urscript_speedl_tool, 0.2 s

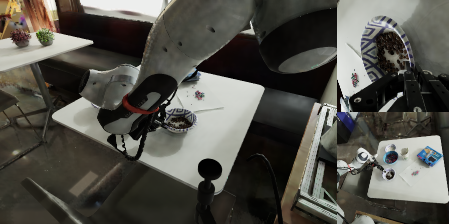R -14 493 619, 62 71 34, -62 71 -33, 8. Camera 525, 0 57 82, 100 0 0

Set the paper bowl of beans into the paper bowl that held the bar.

speedl(in_tool([0.000, -0.020, -0.021, 0.00, 0.00, 0.00]), a=5)
rq_move(232)
